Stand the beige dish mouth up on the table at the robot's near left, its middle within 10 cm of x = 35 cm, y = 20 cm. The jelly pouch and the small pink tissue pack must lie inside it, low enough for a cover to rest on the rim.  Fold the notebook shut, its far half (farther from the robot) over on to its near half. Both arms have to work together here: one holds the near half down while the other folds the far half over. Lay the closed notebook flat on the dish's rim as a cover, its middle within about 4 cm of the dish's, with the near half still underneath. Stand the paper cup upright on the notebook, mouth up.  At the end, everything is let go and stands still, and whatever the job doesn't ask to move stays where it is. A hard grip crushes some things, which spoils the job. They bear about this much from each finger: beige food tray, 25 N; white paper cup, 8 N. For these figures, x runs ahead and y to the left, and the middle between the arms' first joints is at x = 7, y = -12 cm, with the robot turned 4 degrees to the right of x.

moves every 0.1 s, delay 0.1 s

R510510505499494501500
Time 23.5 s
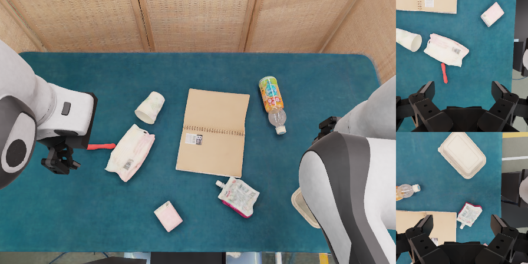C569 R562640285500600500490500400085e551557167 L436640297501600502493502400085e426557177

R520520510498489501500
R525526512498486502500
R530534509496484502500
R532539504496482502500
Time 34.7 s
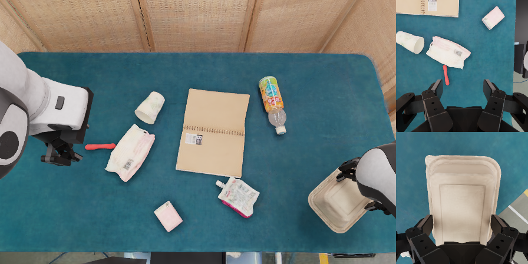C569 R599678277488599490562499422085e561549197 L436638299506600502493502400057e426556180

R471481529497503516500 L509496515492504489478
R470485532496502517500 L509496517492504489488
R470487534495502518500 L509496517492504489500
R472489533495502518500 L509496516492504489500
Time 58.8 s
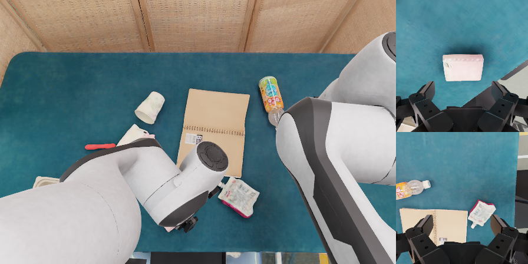C569 R559646299500600500491500400085e548551183 L478701266468592477559500420085e445551229

L491542493
L493536496
L495530500
L497518504
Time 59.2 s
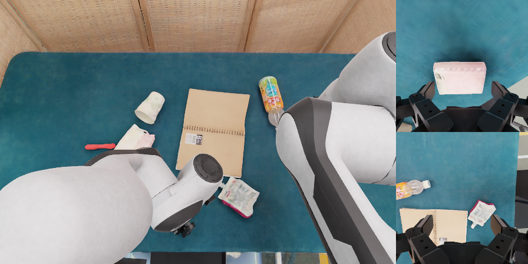C569 R559646299500600500491500400085e548551183 L476712263467592476559500419085e449554237

L498509506
L499503507500499500465
L500500508500500500465
L500500508500500500469
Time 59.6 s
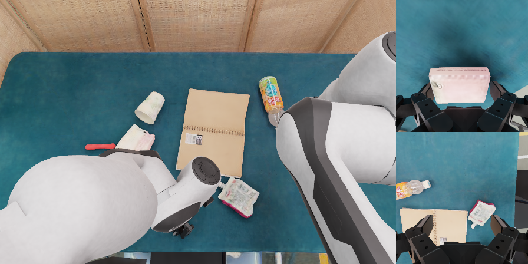C569 R559646299500600500491500400085e548551183 L476715262468591476560500420076e451556241

L500499506500500500478
L500500500500500500500
hold
hold
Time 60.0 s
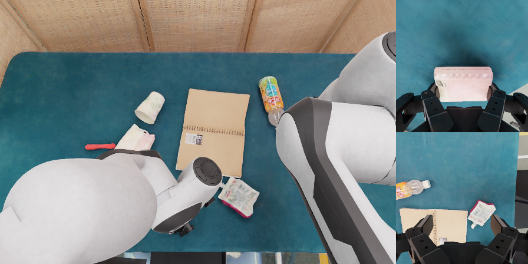C569 R559646299500600500491500400085e548551183 L476714262468592476559500419063e451555240

L501500500500500500514
L501480500500500500487
L501461500500500500487
L499445504500500500481
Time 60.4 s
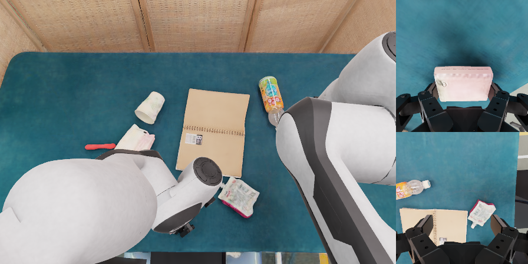C569 R559646299500600500491500400085e548551183 L477713262468592476560500420066e450555238

L496433508500501500487
L491440521500498499487
L488451530499494499487
L486465533498491499490
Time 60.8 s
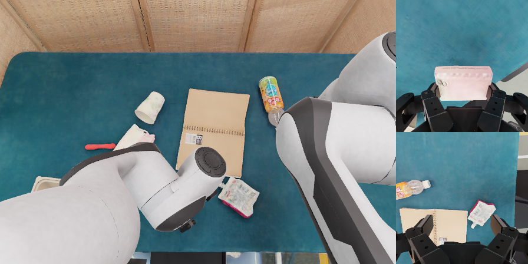C569 R559646299500600500491500400085e548551183 L477700266468592478561503421063e444550228

L481476536496490499490
L478483537496490499490
L476486539495490499490
L482489529495493500490
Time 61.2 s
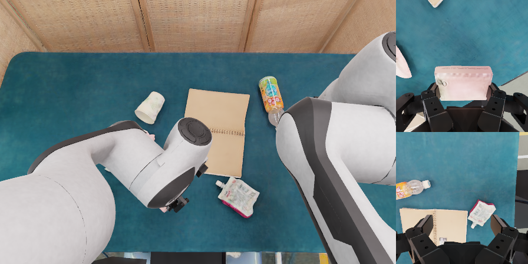C569 R559646299500600500491500400085e548551183 L472693277471593476570503429063e440550226

L478491527495494500490
L474493527496494500490
L467492531496493500490
L472493524496496501490
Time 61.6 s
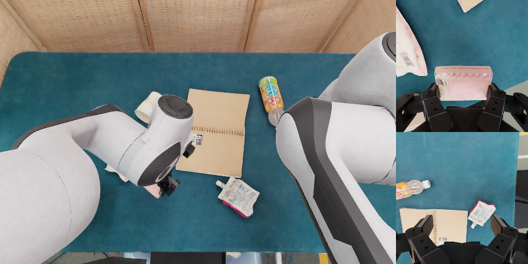C569 R559646299500600500491500400085e548551183 L466692286475593473577502437063e439550229

L468493522496496501490
L464493519496495501490
L458493520496494500490
L465493515496496500490
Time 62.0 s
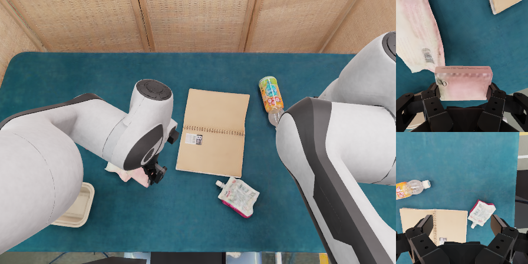C569 R559646299500600500491500400085e548551183 L457691292477593470582502443063e437550231

L462493512496496500490
L460494509496496500490
L454494508496494500490
L463494506496496500490
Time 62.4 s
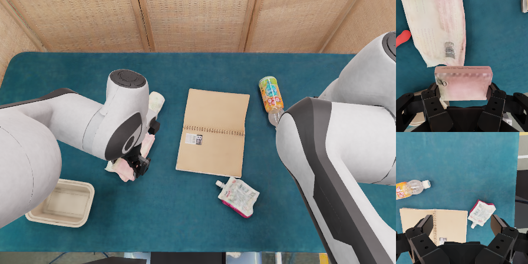C569 R559646299500600500491500400085e548551183 L446691296480593468587502450063e435550233

L461494501496496500490
L459495498497496500490
L453496495497495500490
L462496494497496499490
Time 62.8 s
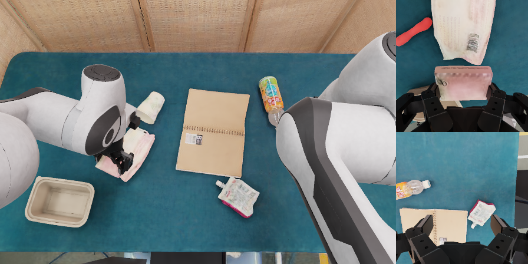C569 R559646299500600500491500400085e548551183 L435691298482592467590502457063e433550233

L462497487497496499490
L461497482498495499490
L457498478498494499490
L467496482499496498490
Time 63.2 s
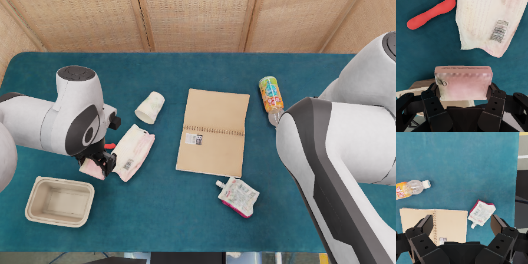C569 R559646299500600500491500400085e548551183 L423692295484592463593502464063e430550233

L468496478500496498490
L469496474501495498490
L466497469501494498490
L473496475502496498490
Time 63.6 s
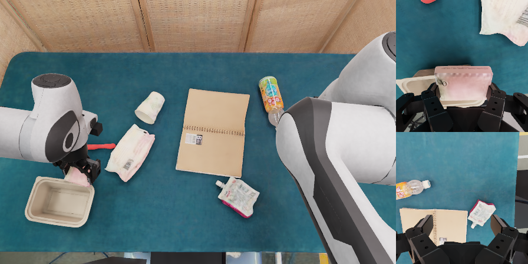C569 R559646299500600500491500400085e548551183 L413694289487591460596502472063e428550232

L476498471502494498490
L478500467502493498490
L478502464502492498490
L480511468502493498490
